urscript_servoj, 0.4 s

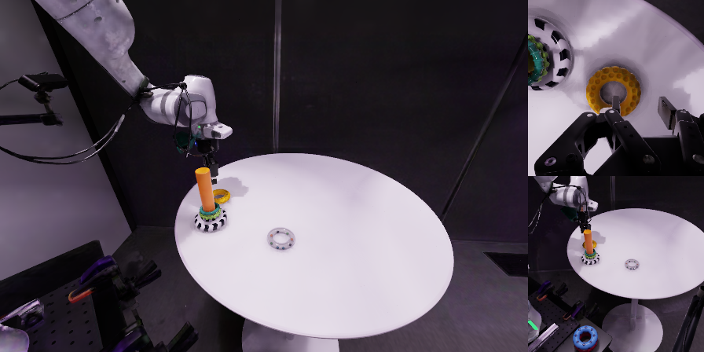R joints 18 27 1 -115 1 142 37, 571 199 80, -1 1 -100, 30 95 0, 46. Camera 254 -418 454, 60 63 -48, 72 -69 -1
servoj([0.3127, 0.4719, 0.0214, -2.0064, 0.0158, 2.4776, 0.6428])
rq_move(114)

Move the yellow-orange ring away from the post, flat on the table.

servoj([0.3252, 0.5281, 0.0045, -1.9779, 0.0071, 2.5146, 0.6882])
rq_move(113)
